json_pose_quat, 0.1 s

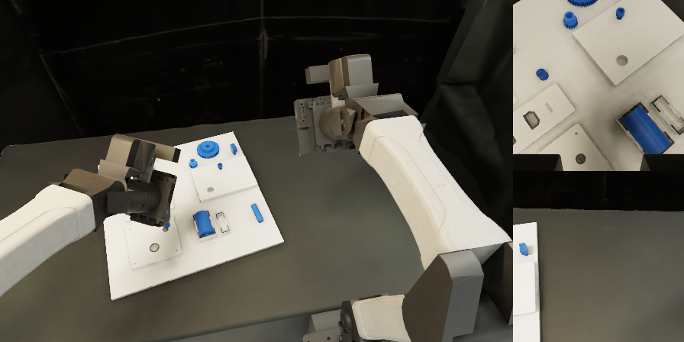R 331 -252 204, 71 0 -71, 0 -100 0, 74. L 285 89 103, 51 -28 -81, -47 -88 1, 13. Camera -123 -30 716, 63 -12 -77, -18 -98 0
{"right": {"position": [0.331, -0.252, 0.204], "rotation": [0.001, 0.924, -0.002, 0.383], "gripper": 0.074}, "left": {"position": [0.285, 0.089, 0.103], "rotation": [0.080, 0.924, -0.230, 0.296], "gripper": 0.013}}

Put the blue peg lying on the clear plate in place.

{"right": {"position": [0.331, -0.252, 0.203], "rotation": [0.001, 0.924, -0.002, 0.382]}, "left": {"position": [0.261, 0.123, 0.074], "rotation": [0.060, 0.937, -0.214, 0.270], "gripper": 0.000}}
